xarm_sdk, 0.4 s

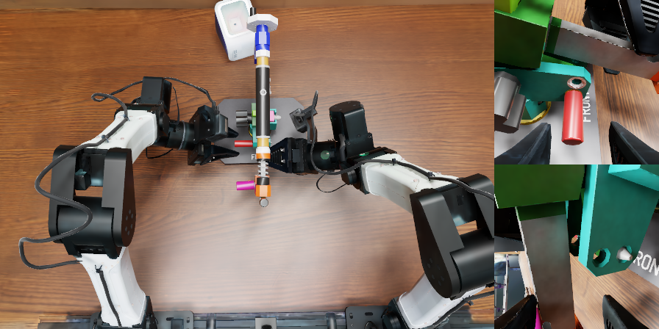R 326 -6 83, 10 90 -42, 21 -43 -88, 45. L 365 67 72, -1 -90 -43, -100 -1 4, 40. Camera 49 44 896, 31 -1 -95, -2 -100 0
right.set_servo_cartesian([325.8, -6.3, 83.2, -115.4, -13.2, -0.2])
right.set_gripper_position(390)
left.set_servo_cartesian([365.2, 66.5, 71.7, 175.1, -64.2, -85.2])
left.set_gripper_position(347)

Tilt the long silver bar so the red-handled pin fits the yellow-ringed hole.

right.set_servo_cartesian([314.1, -52.1, 128.3, -114.9, -15.8, -3.2])
right.set_gripper_position(398)
left.set_servo_cartesian([373.5, 126.1, 120.0, 182.8, -64.6, -84.3])
left.set_gripper_position(350)
